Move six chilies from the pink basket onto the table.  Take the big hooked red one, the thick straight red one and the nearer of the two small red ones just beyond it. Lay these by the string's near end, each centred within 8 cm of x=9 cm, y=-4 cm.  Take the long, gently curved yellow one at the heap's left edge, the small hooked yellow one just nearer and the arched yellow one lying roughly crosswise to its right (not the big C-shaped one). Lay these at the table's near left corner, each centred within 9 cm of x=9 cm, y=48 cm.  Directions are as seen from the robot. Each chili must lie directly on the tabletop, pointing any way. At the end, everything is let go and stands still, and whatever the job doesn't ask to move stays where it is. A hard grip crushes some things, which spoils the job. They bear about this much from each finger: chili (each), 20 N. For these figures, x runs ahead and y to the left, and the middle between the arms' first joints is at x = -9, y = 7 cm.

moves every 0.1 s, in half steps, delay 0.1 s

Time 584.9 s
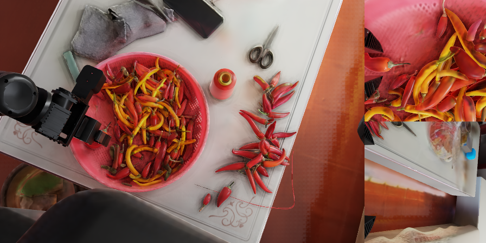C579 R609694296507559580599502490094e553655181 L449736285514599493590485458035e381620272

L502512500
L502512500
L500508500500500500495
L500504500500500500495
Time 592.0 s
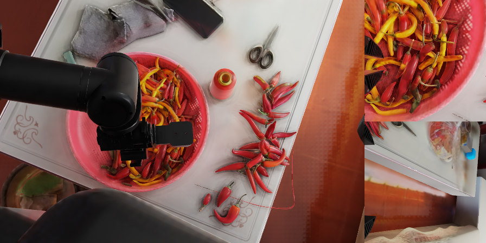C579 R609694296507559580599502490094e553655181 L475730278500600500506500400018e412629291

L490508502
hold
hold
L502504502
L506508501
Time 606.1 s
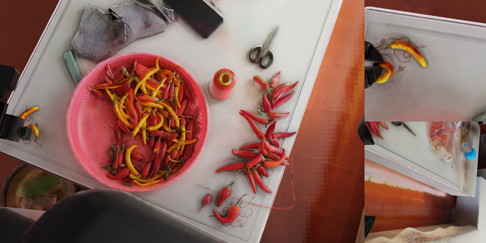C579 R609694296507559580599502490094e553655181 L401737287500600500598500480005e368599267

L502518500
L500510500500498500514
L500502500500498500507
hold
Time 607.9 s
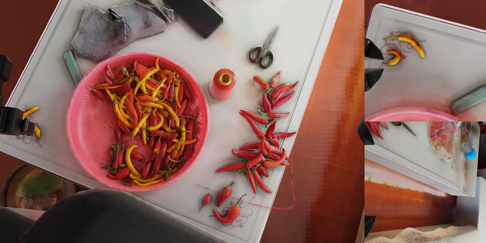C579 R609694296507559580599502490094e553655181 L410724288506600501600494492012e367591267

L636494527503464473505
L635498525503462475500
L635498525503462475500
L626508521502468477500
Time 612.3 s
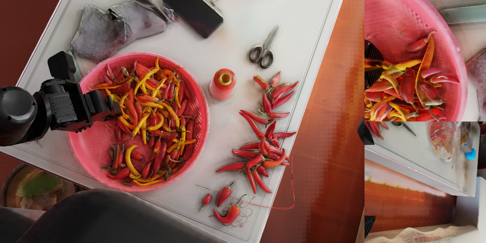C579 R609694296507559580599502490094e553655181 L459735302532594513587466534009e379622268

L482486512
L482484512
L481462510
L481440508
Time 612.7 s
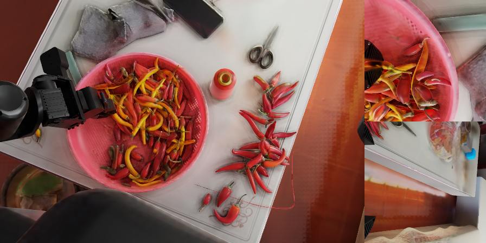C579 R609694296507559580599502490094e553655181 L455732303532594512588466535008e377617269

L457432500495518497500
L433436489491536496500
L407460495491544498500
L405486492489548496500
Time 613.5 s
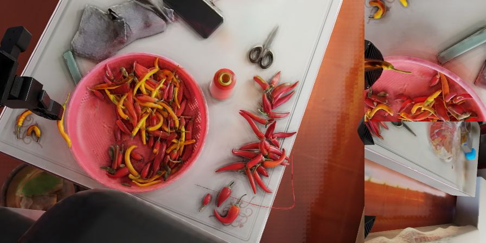C579 R609694296507559580599502490094e553655181 L425721296535591479592462489008e371601272

L463572499495516497500
L484574501
L496554499e522548496
L500534498e515536495
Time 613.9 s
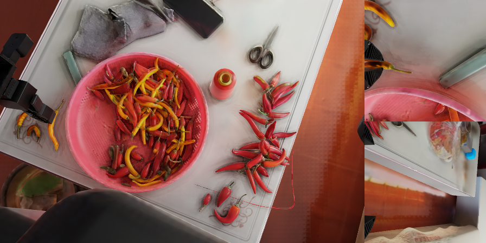C579 R609694296507559580599502490094e553655181 L418734296533590473590461480008e377611274

L502520502
L502518502
L502510502500500500512
L502504502500500500512
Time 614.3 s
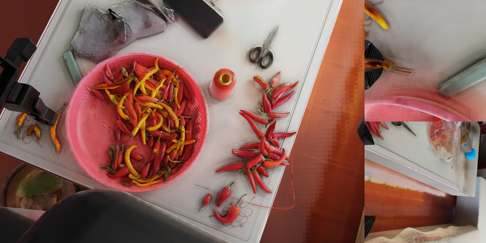C579 R609694296507559580599502490094e553655181 L417738296533590473590461480009e378616273

L503500504500500500509
hold
hold
hold
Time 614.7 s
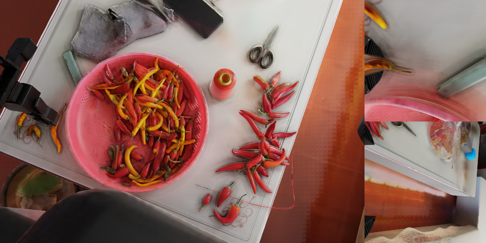C579 R609694296507559580599502490094e553655181 L418739296533590473590461480019e379616273

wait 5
L495486505
L489472508
L481448520
L478434525
L476428535502500500540
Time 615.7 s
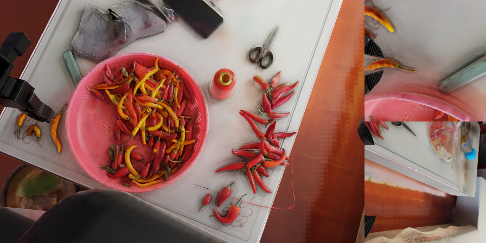C579 R609694296507559580599502490094e553655181 L415732298533590472590461481019e377612274

L481428538502500500540
L486430545500500498532
L489432551500500498514
L493448546
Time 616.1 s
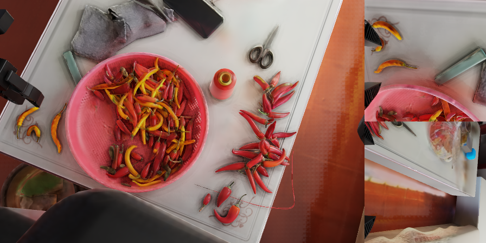C579 R609694296507559580599502490094e553655181 L411718305533590471590461481057e374605275

L495462536
L497480517
L500492508
hold
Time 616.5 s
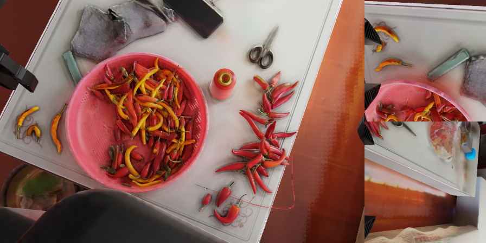C579 R609694296507559580599502490094e553655181 L410712311533590472590461480059e375603276

hold
hold
hold
hold
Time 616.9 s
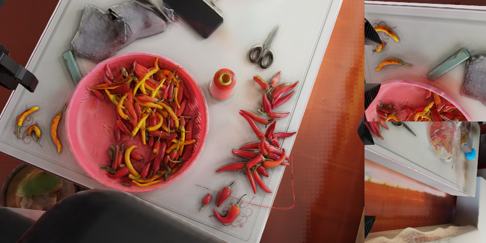C579 R609694296507559580599502490094e553655181 L410712311534590472590460481059e375603276

hold
hold
hold
hold
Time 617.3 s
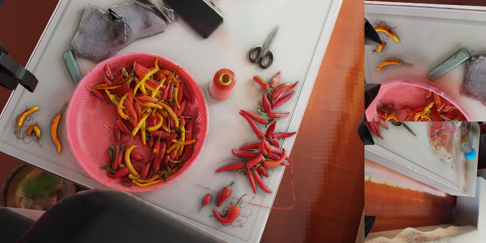C579 R609694296507559580599502490094e553655181 L410711311534590472590460481059e375603276

hold
hold
hold
hold
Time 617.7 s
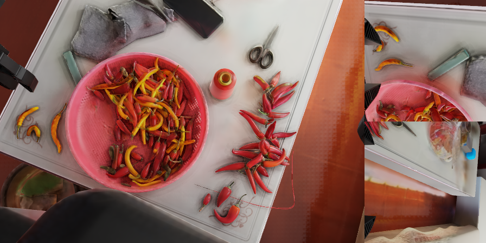C579 R609694296507559580599502490094e553655181 L410711311534590472590460481059e375603276

done
